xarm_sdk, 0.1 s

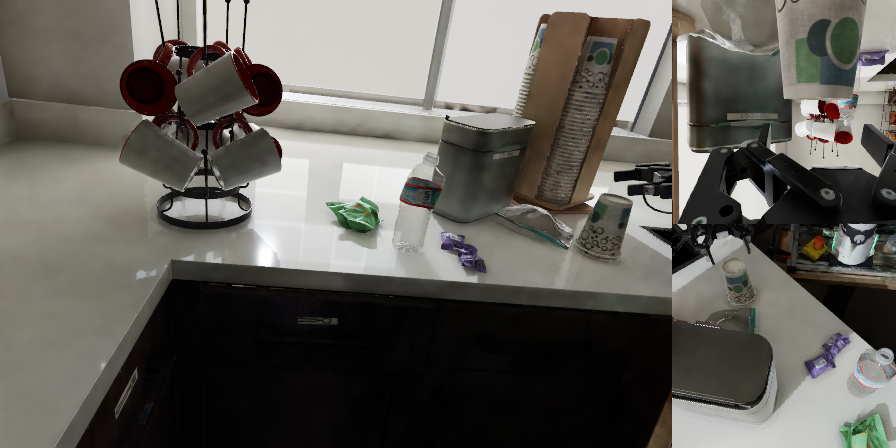R 318 -362 156, 83 46 -31, -49 87 0, 89. Camera 150 646 385, 61 -67 -41, -70 -70 11
arm.set_servo_cartesian([318.4, -362.3, 155.8, -179.5, 72.1, -150.4])
arm.set_gripper_position(850)

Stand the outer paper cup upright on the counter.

arm.set_servo_cartesian([319.8, -362.9, 151.9, -180.7, 72.0, -151.4])
arm.set_gripper_position(846)
